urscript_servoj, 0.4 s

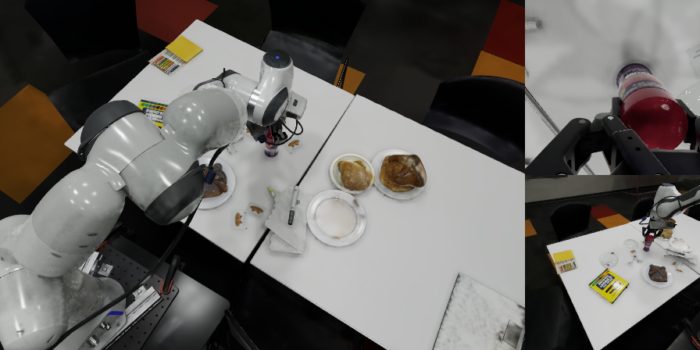R joints -34 46 26 -91 -26 132 36, 675 -147 90, 0 0 -100, 58 82 0, 52. Camera 101 -429 1072, 40 22 -89, 50 -87 1
servoj([-0.5948, 0.8099, 0.4527, -1.5967, -0.4494, 2.3092, 0.6357])
rq_move(104)

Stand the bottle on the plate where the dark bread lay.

servoj([-0.6045, 0.7777, 0.4645, -1.6081, -0.4364, 2.2881, 0.6293])
rq_move(169)
